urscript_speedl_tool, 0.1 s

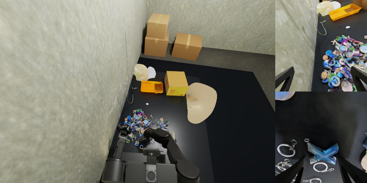R 122 1460 445, 7 100 4, -53 1 85, 59. L -126 1192 495, 5 40 92, 94 29 -18, 99. Camera 1472, 0 79 62, 100 0 0

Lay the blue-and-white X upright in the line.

speedl(in_tool([0.000, 0.000, 0.000, -0.05, -0.06, -0.02]), a=5) # right
rq_move(168) # right
speedl(in_tool([0.000, 0.000, 0.000, 0.00, 0.00, 0.00]), a=5) # left
rq_move(2) # left
